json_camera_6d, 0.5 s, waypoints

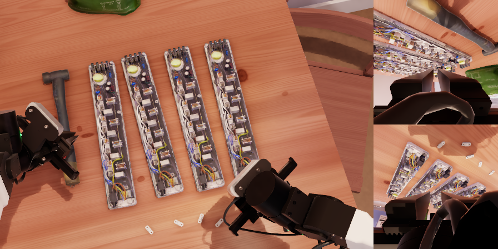R 107 116 993, -41 -17 90, -69 70 -18, 20. L -232 27 1044, 47 -22 85, -72 -66 22, 8. Camera 1113, 0 -32 -95
{"right": {"position": [0.107, 0.116, 0.993], "rotation": [0.599, 0.692, 0.402, -0.691, 0.701, -0.178], "gripper": 0.020}, "left": {"position": [-0.232, 0.027, 1.044], "rotation": [-0.513, 0.718, 0.470, -0.718, -0.659, 0.225], "gripper": 0.008}}

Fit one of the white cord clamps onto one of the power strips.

{"right": {"position": [0.055, 0.141, 1.015], "rotation": [0.751, 0.630, 0.197, -0.599, 0.776, -0.199], "gripper": 0.020}, "left": {"position": [-0.233, 0.027, 1.045], "rotation": [-0.514, 0.719, 0.468, -0.711, -0.662, 0.236], "gripper": 0.007}}
